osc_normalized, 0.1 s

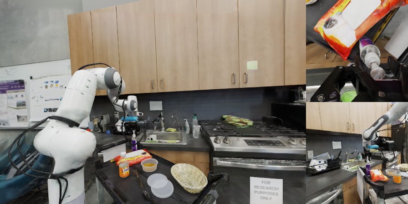R 591 235 169, -2 -1 -100, -32 95 0, 60. Camera -176 -538 495, 81 58 -4, 58 -81 -5

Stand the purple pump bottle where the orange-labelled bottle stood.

[0.000, 0.000, 0.000, 0.001, 0.002, 0.006, 0.55]
